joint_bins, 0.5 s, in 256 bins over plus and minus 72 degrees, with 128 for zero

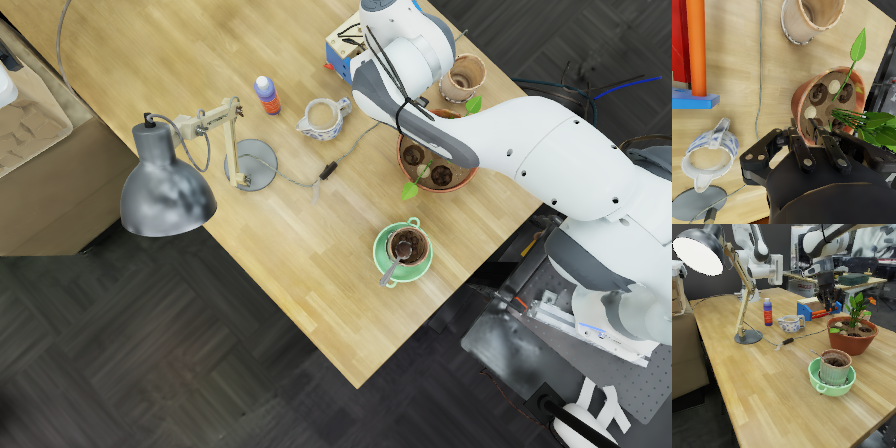R joints 14 56 -28 -63 20 95 -105, 675 -41 154, -33 -2 -94, -94 -4 34, 26. Camera 578 331 1051, 6 -7 -100, -77 -64 0

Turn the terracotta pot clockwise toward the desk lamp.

129 128 128 121 129 134 127 76
